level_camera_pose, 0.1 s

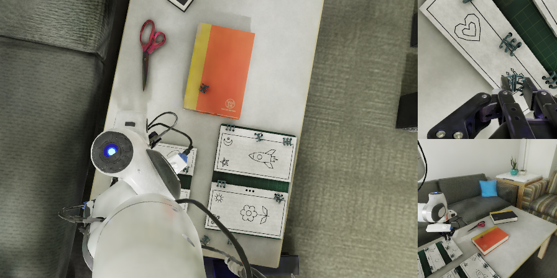R -132 901 3, 0 100 -1, -76 -1 -64, 22. Camera 965, 5 100 5, 100 -5 0
R467725251500600499424499436022

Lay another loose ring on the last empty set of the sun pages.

R467725246501600500420500440008
